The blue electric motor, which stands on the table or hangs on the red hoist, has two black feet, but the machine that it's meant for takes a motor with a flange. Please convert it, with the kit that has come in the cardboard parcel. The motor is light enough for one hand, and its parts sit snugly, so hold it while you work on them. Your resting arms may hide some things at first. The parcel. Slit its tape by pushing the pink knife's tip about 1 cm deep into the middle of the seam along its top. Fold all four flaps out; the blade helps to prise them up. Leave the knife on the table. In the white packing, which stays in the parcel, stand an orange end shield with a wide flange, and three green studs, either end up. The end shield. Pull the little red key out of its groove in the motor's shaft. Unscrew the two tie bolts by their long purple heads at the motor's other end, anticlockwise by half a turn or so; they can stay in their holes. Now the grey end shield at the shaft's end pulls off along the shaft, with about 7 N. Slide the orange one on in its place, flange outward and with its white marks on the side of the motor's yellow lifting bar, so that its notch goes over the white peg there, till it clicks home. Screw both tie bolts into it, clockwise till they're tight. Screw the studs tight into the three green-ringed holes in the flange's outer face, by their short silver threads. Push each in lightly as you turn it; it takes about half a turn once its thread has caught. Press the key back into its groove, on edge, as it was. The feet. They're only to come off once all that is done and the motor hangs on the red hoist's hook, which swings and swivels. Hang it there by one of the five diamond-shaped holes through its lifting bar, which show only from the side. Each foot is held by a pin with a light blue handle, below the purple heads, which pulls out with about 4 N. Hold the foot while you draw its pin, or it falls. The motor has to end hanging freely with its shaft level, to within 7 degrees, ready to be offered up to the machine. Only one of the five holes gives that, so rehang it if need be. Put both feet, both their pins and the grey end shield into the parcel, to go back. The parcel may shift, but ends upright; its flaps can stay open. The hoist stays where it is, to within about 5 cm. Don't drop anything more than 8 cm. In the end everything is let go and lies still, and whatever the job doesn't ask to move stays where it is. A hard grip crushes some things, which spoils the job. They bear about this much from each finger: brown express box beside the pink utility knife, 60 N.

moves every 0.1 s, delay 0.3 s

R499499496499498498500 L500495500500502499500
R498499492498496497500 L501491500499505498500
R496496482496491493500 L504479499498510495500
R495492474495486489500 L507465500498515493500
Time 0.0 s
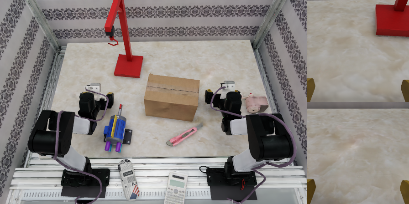C561 R575720389501539592600501499093 L430725389501543590600501498093

R492492468493482486500 L515453502499521491500
R489497464491479484500 L522452501498525490500
R484506460487478483500 L531460496495527490500
R483511457485477482500 L537466491492528490500
R481513456484477482500 L542467489492529489500
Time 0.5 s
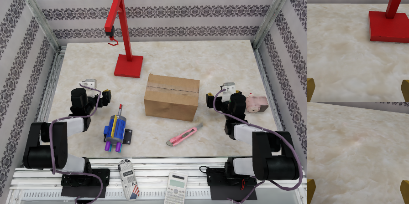C561 R574716383495541591599490510093 L429716389514544589599493488093

R479513456484477483500 L543464489493528489500
R483511468488482488500 L532472489496521491500
R481506471489482488500 L533472489497520491500
R479500472491481487500 L536471488496521491500
R481493478494484490500 L531470491498518492500
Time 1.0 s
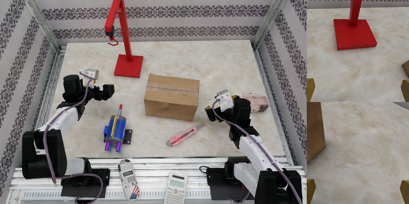C561 R570716369484554582590474535093 L440704389543547577590479462093

R481491478495484489500 L535466492499520492500
R481494476493484488500 L539470490497522491500
R484494480495486489500 L534476491497519492500
R486493479495486488493 L535474491496520491500
R487494478494486486493 L536473489495522490500
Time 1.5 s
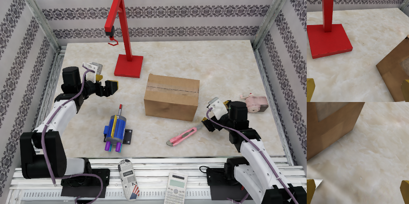C561 R562718359476566571577468555093 L450695387561544566579469448093

R489493482496489489500 L531476491496519492500
R487493481496488487495 L531474489497519491500
R487495479495487486495 L531474487496520491500
R481494477494483484492 L528475489496519491500
R482495478493483483494 L524477490497517492500
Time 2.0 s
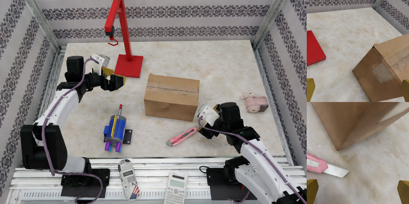C561 R554719351471575560559465572086 L461686387576540551564460435093

R484498479492483482492 L516485489497512495500
R485501480492483481495 L511490490498509496500
R486501482493483481492 L508493491499507497500
R486500484493483482494 L506493493500506498500
R487500487493483482493 L506494494500505498500
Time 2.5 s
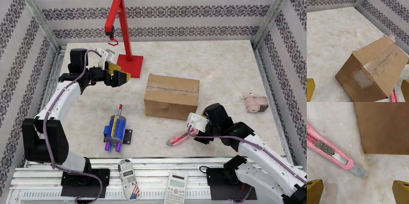C561 R544718342471584546533464587074 L468680386585536538551454428093

R488499489494482482495 L505493495500505498500
R488500491494481482500 L505494496500504498500
R490502492493480482500 L503495497500503499500
R492502495493480481500 L502498498
R493503497493479481500
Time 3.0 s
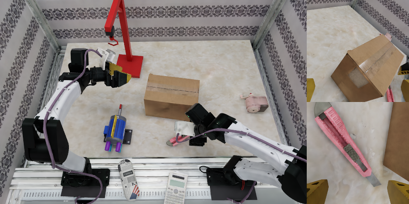C561 R536721336480594529503471596064 L469679384587535534548453426093

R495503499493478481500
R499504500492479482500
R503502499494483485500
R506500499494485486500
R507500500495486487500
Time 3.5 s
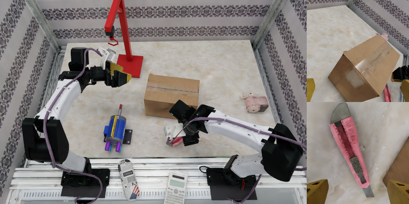C561 R530723337492598518475481595064 L470678384588534532546452425093

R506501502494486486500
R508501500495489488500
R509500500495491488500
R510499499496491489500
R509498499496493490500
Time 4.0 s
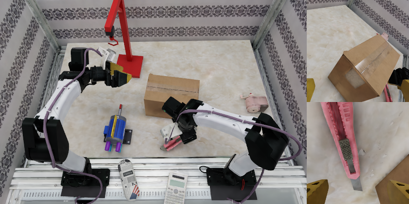C561 R528726339501599512458490590064 L470678384588534532546452425093

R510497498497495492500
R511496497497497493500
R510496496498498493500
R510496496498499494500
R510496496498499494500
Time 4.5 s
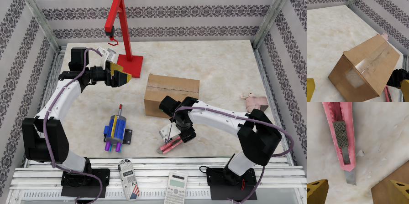C561 R527726339505599510451494587064 L470678384588534532546452425093

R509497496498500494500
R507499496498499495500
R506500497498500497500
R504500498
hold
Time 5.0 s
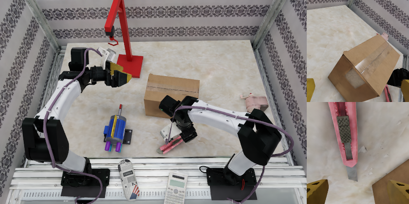C561 R529725339508599509450496586064 L470678384588534532546452425093

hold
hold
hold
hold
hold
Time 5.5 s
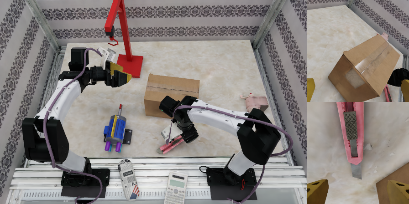C561 R530725338511599508449499586064 L470678384588534532546452425093

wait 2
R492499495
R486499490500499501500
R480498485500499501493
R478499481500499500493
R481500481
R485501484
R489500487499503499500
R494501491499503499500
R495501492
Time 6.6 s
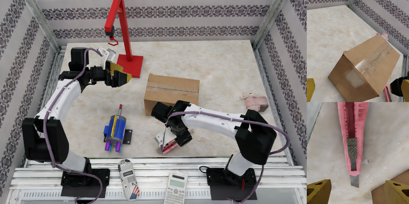C561 R522724334509599510445497583058 L470678384588534532546452425093

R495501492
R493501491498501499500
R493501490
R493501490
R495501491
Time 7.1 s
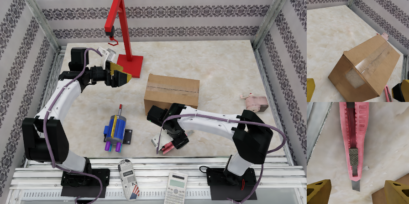C561 R519724331509599510446497584058 L470678384588534532546452425093

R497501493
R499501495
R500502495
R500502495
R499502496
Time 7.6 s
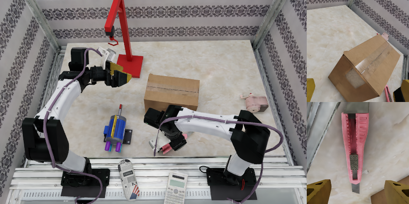C561 R517724330510599510445497583058 L470678384588535532546452425093

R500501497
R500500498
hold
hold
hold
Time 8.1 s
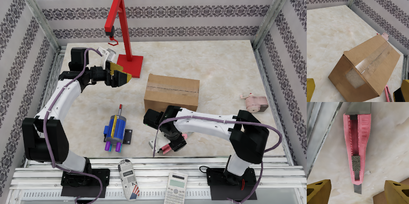C561 R517724329511599509446498584058 L470678384588535532546452425093

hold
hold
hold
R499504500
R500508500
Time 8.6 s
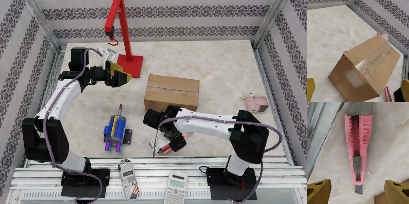C561 R517724328511599508446499584058 L470678384588535532546452425093

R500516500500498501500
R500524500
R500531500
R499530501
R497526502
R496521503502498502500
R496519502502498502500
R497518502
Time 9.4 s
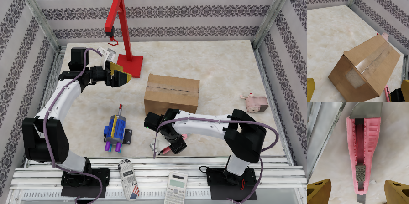C561 R518731328512599507446501584058 L470678384588535532546452425093

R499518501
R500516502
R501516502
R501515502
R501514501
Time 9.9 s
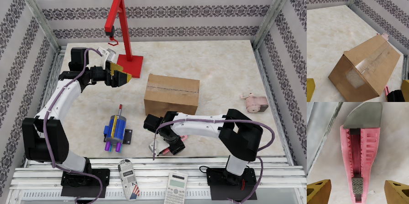C561 R517735328511599508446499584058 L470678384588535532546452425093

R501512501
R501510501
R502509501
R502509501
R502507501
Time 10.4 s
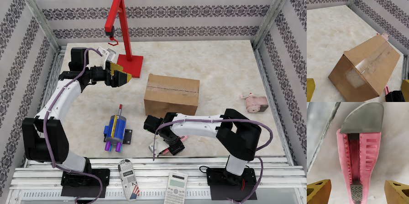C561 R517737328510599508446499584058 L470678384588535532546452425093

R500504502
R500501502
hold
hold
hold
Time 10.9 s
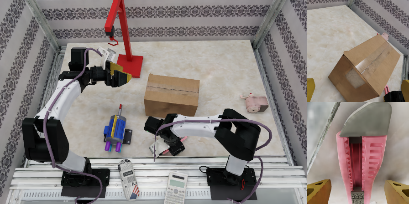C561 R517739328510599508445499584058 L470678384588535532546452425093

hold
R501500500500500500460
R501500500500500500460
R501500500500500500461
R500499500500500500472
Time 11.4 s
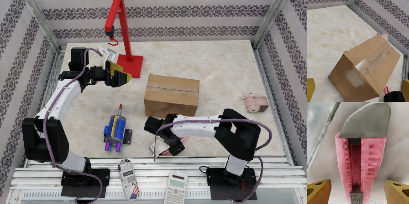C561 R517739328510599508445498583049 L470678384588535532546452425093

R500499501500500500472
R500499501500500500472
R500494501
R500489501
R500478501501503502490
R500468501503505504490
R500457503505510509490
R497451505508515514490
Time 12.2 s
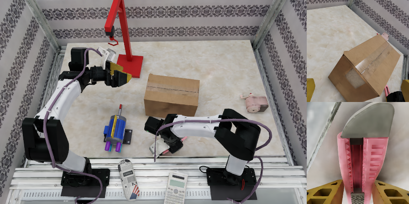C561 R517739328510599508444499583029 L470678384588535532546452425093

R497450507510518516490
R499453508510520516490
R502456510510522515490
R503457511510523516490
R503456513510523516490
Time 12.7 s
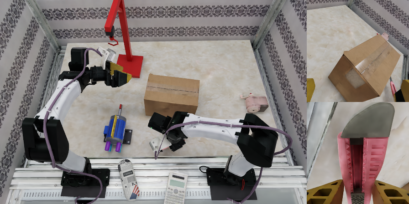C561 R516726329497599515454486588029 L470678384588535532546452425093

R502454515511523517490
R502453517511523517490
R500451520512523518490
R498447523513523520490
R497444526513524521490
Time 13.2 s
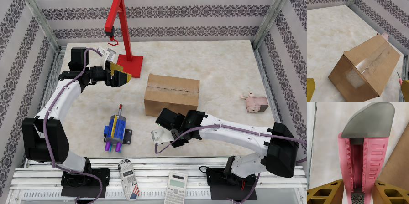C561 R516713331484595527478470593029 L470678384588535532546452425093

R497442528514524522490
R497441530514525523490
R497441530514525523490
R497440532515525525490
R496439533516525526490
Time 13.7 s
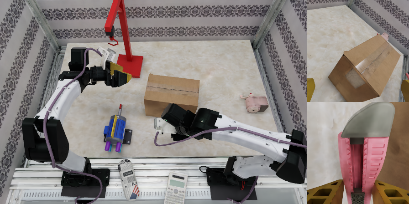C561 R517700336476588542505458591029 L470678384588534532546452425093

R496438534517525527490
R494436536518524528490
R494434537518524529490
R495434537519525530490
R496434537519525530490
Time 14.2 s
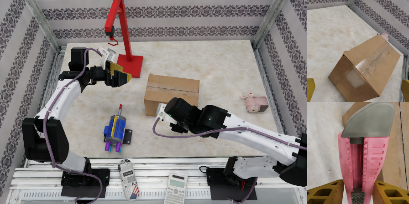C561 R517689343475578557532451581029 L470678384588534532546452425093

R496436536519525530490
R497438537519525530490
R497441537519525530490
R497444537519525530490
R498448536519525530490
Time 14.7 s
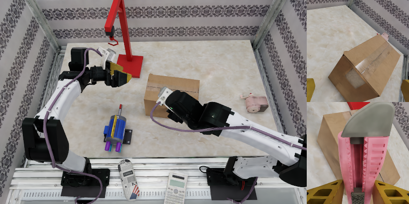C561 R517678352475565572556450565029 L470678384588534532546452425093

R498448535519525530490
R500450535519525531490
R501453534519525531490
R502456532520525531490
R503459530520525531490
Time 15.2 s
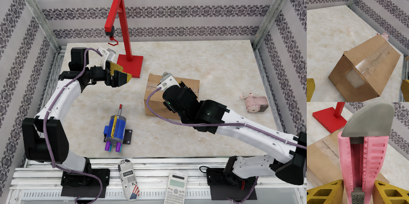C561 R515669362483548586580456540029 L470678384588534532546452425093

R503466528520525531490
R505472526518524529490
R507476521516520525490
R508481517514518522490
R509483515513516520490
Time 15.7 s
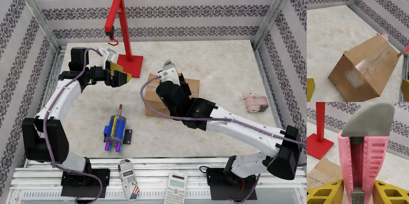C561 R514664371495531595595472514029 L470678384588534532546452425093

R508486514512515519490
R508488513511514518490
R508488512510513517490
R508488511510513516490
R508488509509511514490
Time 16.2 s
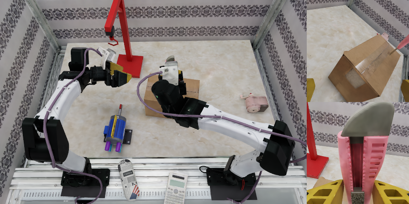C561 R514663375505521598599485498029 L470678384588534532546452425093

R507488507508509512490
R507487506507507510490
R507488505506506509490
R507489505505505508490
R507490505505505508490
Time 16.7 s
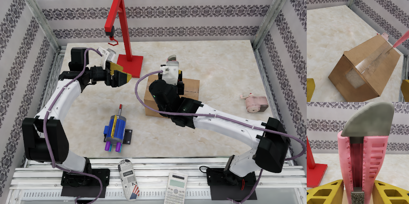C561 R514664377511517598599493490029 L470678384588534532546452425093

R506491504504504507490
R503493502503503505490
R501496501502501503490
hold
hold
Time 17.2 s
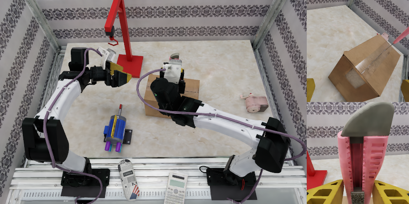C561 R516661378514514598599499486029 L470678384588534532546452425093

hold
hold
hold
hold
hold
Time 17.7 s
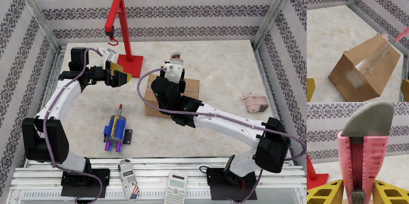C561 R516660378515513598599502485029 L470678384588534532546452425093

hold
R500502500
R500504500499500499490
R500506500
R500506500
R500508501
R499507501
R499506501
R498506501
R498507501
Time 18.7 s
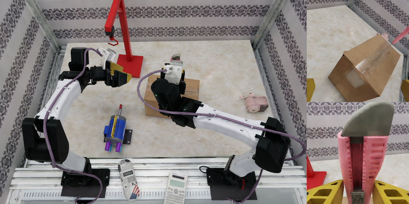C561 R516663378515514598599500485029 L470678384588534532546452425093

R498508501
R497508501
R497508501
R497508501
R498509501
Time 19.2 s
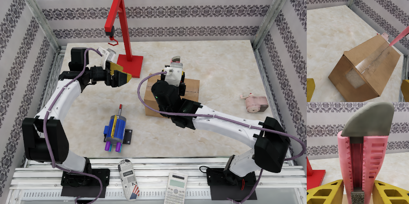C561 R517666378515514598599500484029 L470678384588534532546452425093

R497511501
R497514501
R497515501498499498490
R496517501497499498490
R500500500500500500490
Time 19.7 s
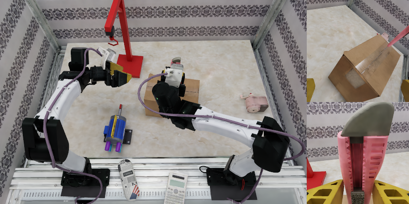C561 R517667378516512598599503484029 L470678384588534532546452425093

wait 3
R500502500
R500504500
R500506500
R499508500
R497508499
R495508497499498499490
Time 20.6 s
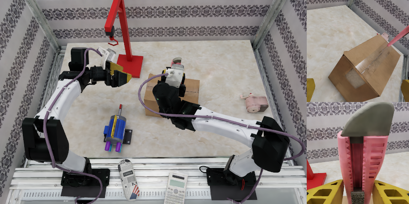C561 R517667379517511598598505483029 L470678384588534532546452425093

R493508496499497498490
R491508495498497498490
R489508494498496498490
R488508493498496498490
R487508492498495498490
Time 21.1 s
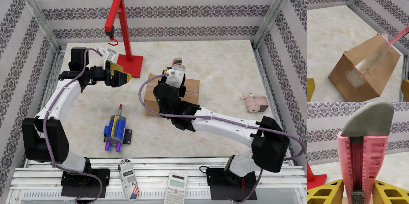C561 R517667378517510598598506482029 L470678384588534532546452425093

R485508491498494498490
R487508492498495498490
R488508493498495498490
R489508494498496498490
R489508494498496498490
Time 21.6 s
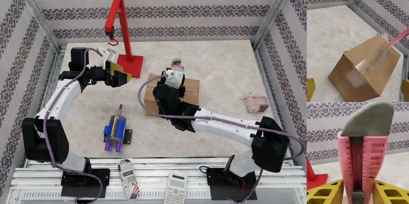C561 R517667378516510598598506483029 L470678384588534532546452425093

R489508494498496498490
R490508494498496498490
R491507495498496498490
R495505498498498498490
R497503499
R497503499
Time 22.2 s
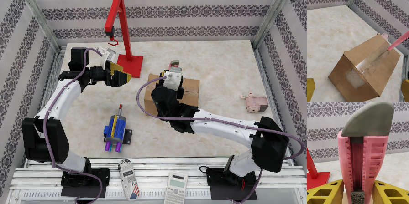C561 R515667376514510598599506485029 L470678384588534532546452425093

R497503499
R498503499
R498502499
R498502499
R498501500
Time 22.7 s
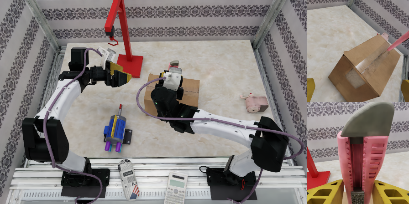C561 R515668376514510598599506485029 L470678384588534532546452425093

R498500500
hold
hold
hold
hold
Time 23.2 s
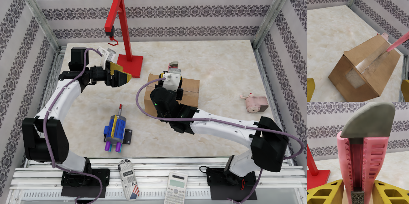C561 R514668376514511598599504486029 L470678384588534532546452425093

hold
hold
R502501504497500500490 L495499496502497502500
R504503507494500500490 L489497491503494505500
R509506514487501501490 L479494482505488510500
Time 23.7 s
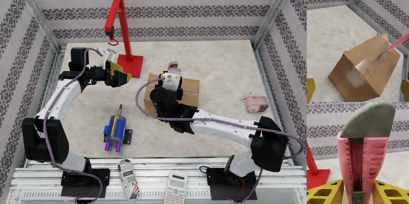C561 R514669376513511598599504486029 L470678384588534532546452425093

R513510519482503502490 L471491473507484514500
R515514521478503503490 L465492467507481517500
R518518521477504503490 L461496468507480519500
R518521519476504503490 L459504469504478520500
R516524518475503502490 L458509470502478521500
